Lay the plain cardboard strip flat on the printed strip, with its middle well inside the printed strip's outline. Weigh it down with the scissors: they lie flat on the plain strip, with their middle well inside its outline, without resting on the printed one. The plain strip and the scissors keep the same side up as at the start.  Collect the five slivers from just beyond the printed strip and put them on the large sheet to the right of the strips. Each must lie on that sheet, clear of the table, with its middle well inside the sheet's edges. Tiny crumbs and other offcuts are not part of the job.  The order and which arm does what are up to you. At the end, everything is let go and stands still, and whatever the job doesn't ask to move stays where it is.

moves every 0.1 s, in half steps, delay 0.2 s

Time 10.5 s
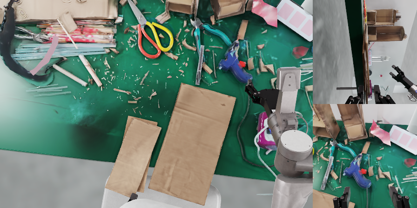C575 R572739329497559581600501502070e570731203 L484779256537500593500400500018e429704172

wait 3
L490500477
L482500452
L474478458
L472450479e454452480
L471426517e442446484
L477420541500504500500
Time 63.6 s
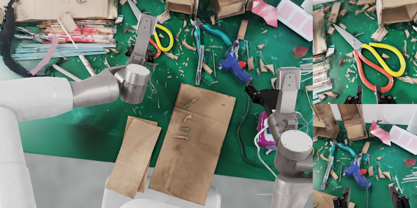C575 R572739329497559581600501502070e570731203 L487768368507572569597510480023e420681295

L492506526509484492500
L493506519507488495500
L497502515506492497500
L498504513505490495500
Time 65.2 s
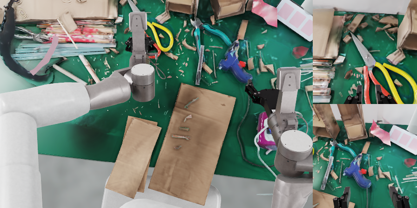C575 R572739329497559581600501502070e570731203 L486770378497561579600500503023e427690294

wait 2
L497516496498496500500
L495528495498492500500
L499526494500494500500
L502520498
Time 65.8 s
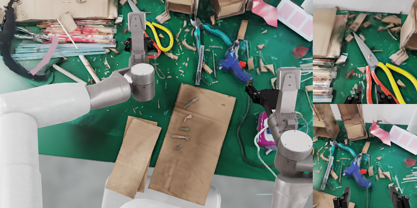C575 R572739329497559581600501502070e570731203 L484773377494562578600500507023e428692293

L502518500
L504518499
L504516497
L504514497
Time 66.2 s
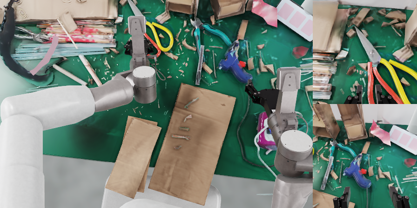C575 R572739329497559581600501502070e570731203 L484776377494562578600500508023e430694293

L504516499
L504512499
L502506500500500500490
L504502499500500498490
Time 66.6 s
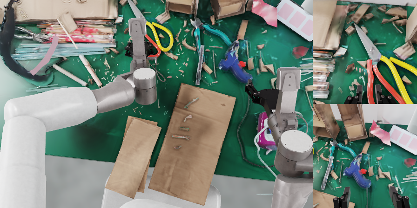C575 R572739329497559581600501502070e570731203 L484779377494562578600500508023e431695292

L504502499500502498480
L504502499500500500485
L502500498500500500491
L502500498500500500491
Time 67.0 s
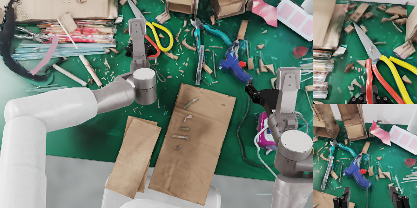C575 R572739329497559581600501502070e570731203 L484779377494562578600500508010e432695292

L502500500500500500491
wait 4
L500486500
L500472500
L497460482502506500491
L493456463502510498491
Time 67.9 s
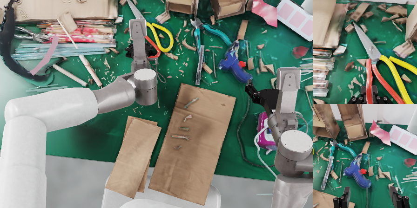C575 R572739329497559581600501502070e570731203 L485778376494562578600501508010e429694292

L492466443500518498491
L493472434500526500491
L490480443500524500491e431486478
L490486441500522500491e437492475
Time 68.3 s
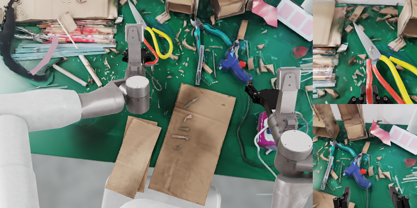C575 R572739329497559581600501502070e570731203 L483771366503562579600500496010e419690291

L490488433500520498491
L489492423498522500491
L492496453500514500491
L492494457500512500491
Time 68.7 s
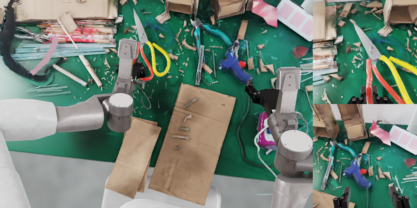C575 R572739329497559581600501502070e570731203 L482769353516562577598500480010e407687287

L492490444500516500491
L488494429500518500491e449494462
L488494429500520500491e448498456
L487500423498518498491
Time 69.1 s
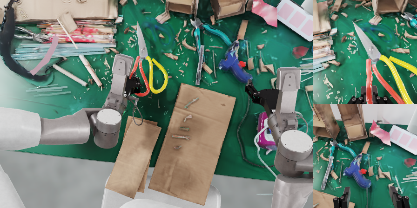C575 R572739329497559581600501502070e570731203 L480767343524561576595501469010e399685282

L487500425498518498491
L487502423498518500491
L487502425498518500491
L489504425498518500491
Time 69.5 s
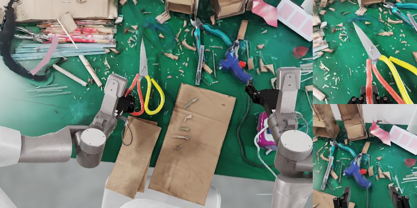C575 R572739329497559581600501502070e570731203 L478767328534561571590500457010e390683274

L485506425500518500491
L487506425498520500491e463490450
L485508425498520500491e464490447
L485510427498520500491
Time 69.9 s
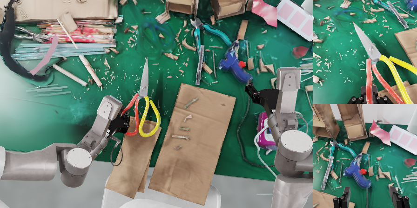C575 R572739329497559581600501502070e570731203 L476768313544561565582500443010e383680267

L485514427498522500491
L486514433498520500491
L488510457498512500491
L492510467500508500491
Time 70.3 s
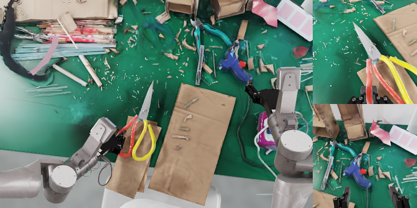C575 R572739329497559581600501502070e570731203 L474770299554562557572500431010e378677259

L495508470500506500491
L493514469498506500491
L494510475
L493510481500504500491
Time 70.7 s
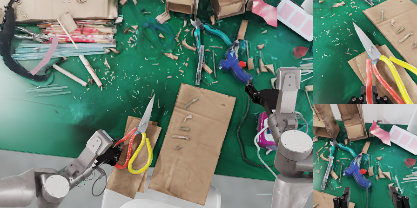C575 R572739329497559581600501502070e570731203 L473772292557562554568500427010e377677257

L496506489e495502485
L497506492e496506489
L497510494
L497512494
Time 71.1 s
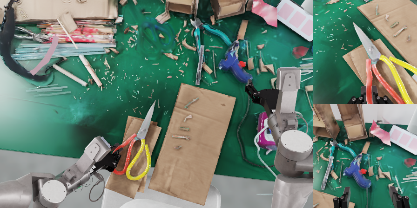C575 R572739329497559581600501502070e570731203 L472774289558562553567500426010e377677255

L499512494
L501510494
L501504496500500500514
L502500498500500500511
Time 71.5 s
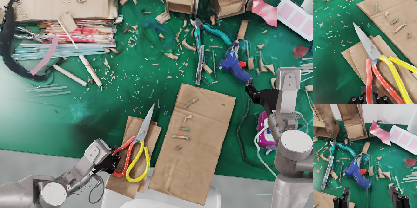C575 R572739329497559581600501502070e570731203 L472776288558562553567500426010e377678255

L500498500500500500508
hold
hold
hold
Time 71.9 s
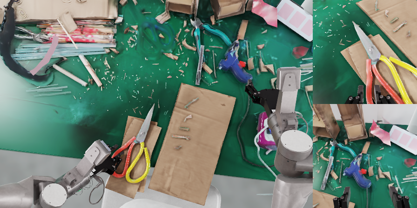C575 R572739329497559581600501502070e570731203 L472776287558562553567500426020e376678255

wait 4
L500486500
L500472500
L491458506
L480452512
L459454521
L446458526
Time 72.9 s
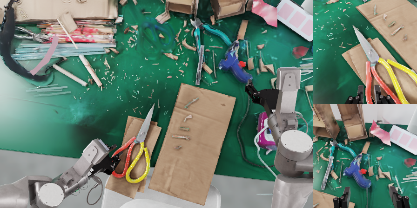C575 R572739329497559581600501502070e570731203 L470769287558562552567499426020e374672250

L450468525
L455476524
L461480521
L461484521
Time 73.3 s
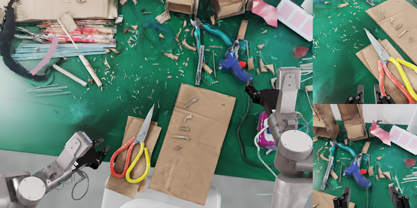C575 R572739329497559581600501502070e570731203 L461763291559562552567499425020e370663239

L467488518
L478492514
L484494513
L486494511
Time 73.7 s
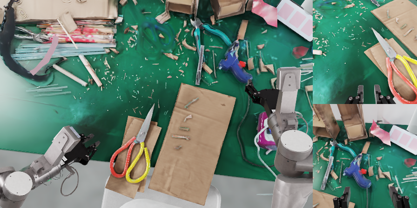C575 R572739329497559581600501502070e570731203 L455760293558562552567499426020e370658233

L482494511
L484494511
L484494511
L484494511
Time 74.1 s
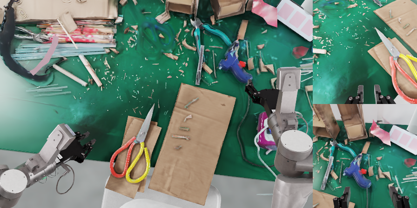C575 R572739329497559581600501502070e570731203 L452759294558562552567499426020e370657231

L487496508
L493496507
L499498504
L499498504
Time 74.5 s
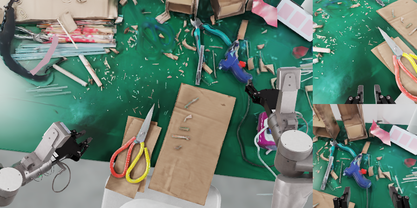C575 R572739329497559581600501502070e570731203 L450759295558562552567500426020e370656229

hold
hold
hold
hold
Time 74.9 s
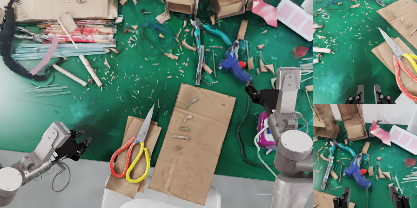C575 R572739329497559581600501502070e570731203 L450759295558562552567500426020e370656229

hold
hold
hold
hold
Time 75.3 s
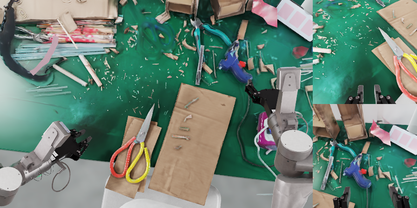C575 R572739329497559581600501502070e570731203 L450759296558562553567500426020e370656229

hold
hold
hold
hold
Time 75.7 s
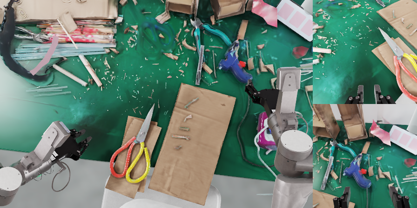C575 R572739329497559581600501502070e570731203 L450759296558562553567500426020e370656229

done
